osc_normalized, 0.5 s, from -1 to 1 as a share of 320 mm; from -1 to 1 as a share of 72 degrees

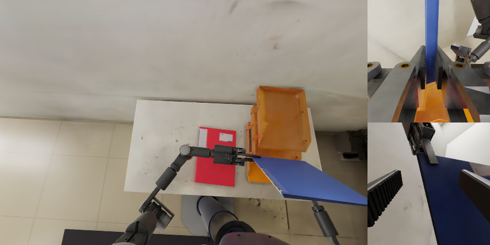R 328 -168 274, 36 75 56, -75 -12 65, 74. L 353 -99 316, -10 -98 19, -92 1 -40, 10. Camera 265 226 1119, 29 2 -96, 4 -100 0

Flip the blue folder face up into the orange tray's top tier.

[0.023, -0.324, 0.121, -0.243, -0.597, -0.048, -1.00, 0.000, 0.000, 0.000, 0.000, 0.000, 0.000, 1.00]
